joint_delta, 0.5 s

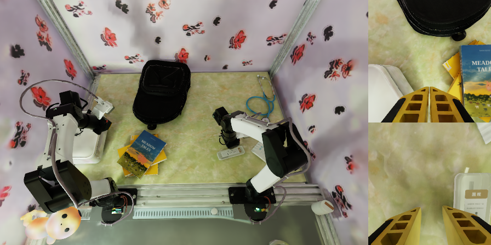R joints 24 95 52 -49 16 97, 251 -244 20, 8 -26 -96, -96 -29 0, 26. L joints 18 76 63 -59 24 50, 285 332 158, 40 -30 -87, -57 -82 1, 0. Camera -116 0 846, 51 -1 -86, -1 -100 0

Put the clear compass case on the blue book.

R529413498409496529524
